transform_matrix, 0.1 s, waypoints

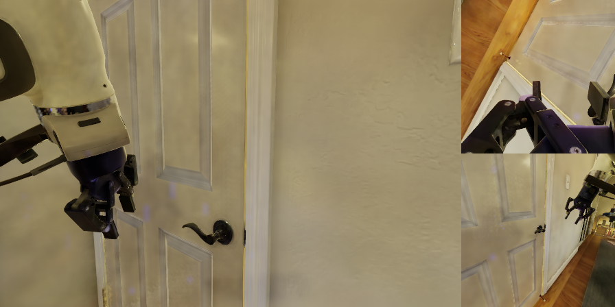R 603 34 230, 34 23 -91, 79 46 40, 54. Camera 421 -342 390, 79 60 -12, 60 -80 1
matrix: -0.512 0.791 0.336 0.603 0.859 0.460 0.227 0.034 0.025 0.404 -0.914 0.230; gripper: 0.054

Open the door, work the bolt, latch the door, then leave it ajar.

matrix: -0.157 0.872 0.464 0.692 0.982 0.087 0.169 0.039 0.107 0.482 -0.870 0.212; gripper: 0.046
